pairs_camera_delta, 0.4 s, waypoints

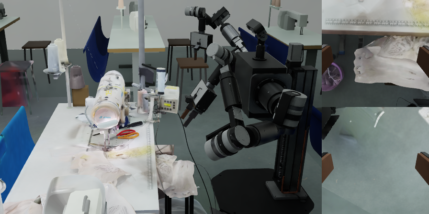R 248 -299 2507, -1 93 37, -71 -27 66, 74. L 95 51 1594, -56 79 25, -8 -34 94, 74. Base. Head 0 39. Camera 830, 0 -93 -36

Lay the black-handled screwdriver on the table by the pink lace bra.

base forward=+1 left=-19 turn_left=-0.1
